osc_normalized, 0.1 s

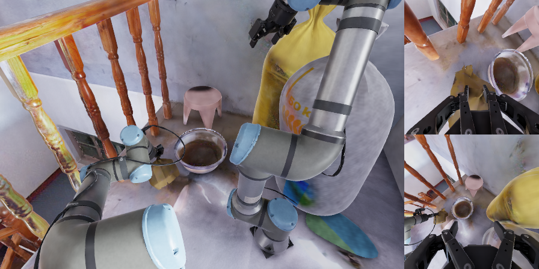R 373 -354 722, 48 3 -88, 3 -100 -2, 87. L 453 88 213, 38 -23 -89, 16 -94 31, 39. Camera -278 136 997, 69 -28 -67, -37 -93 0

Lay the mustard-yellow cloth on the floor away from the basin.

[0.000, 0.000, 0.000, 0.000, 0.000, 0.000, -0.99, -0.005, 0.012, -0.012, 0.000, -0.002, -0.006, 0.96]
